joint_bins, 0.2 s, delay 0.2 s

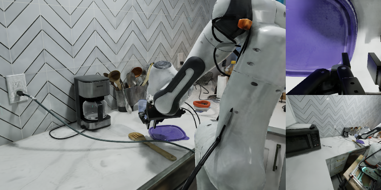R joints 27 -19 -79 -145 -53 161 42, 395 372 53, 33 28 -90, -65 76 0, 27. Camera -535 -57 483, 86 44 -26, 45 -89 0

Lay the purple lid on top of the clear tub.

161 137 92 130 129 140 129 103
